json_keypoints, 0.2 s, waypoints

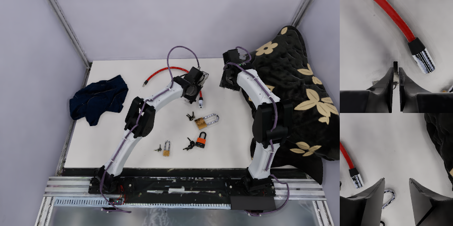R 452 -244 151, 52 -19 -83, -32 -95 1, 41. L 459 -72 44, 45 -32 -84, -58 -81 0, 8. Camera -163 2 965, 50 5 -87, 2 -100 -4
{"right": {"points": [389.8, -221.2, 250.7, 461.8, -215.1, 150.2, 442.2, -272.8, 151.1]}, "left": {"points": [405.6, -34.1, 143.8, 451.2, -83.7, 43.6, 467.5, -60.8, 43.6]}}

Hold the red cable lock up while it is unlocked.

{"right": {"points": [389.7, -221.3, 250.5, 461.9, -214.7, 150.0, 441.9, -273.3, 150.9]}, "left": {"points": [411.8, -45.0, 128.4, 460.9, -92.5, 29.2, 472.5, -76.2, 29.2]}}
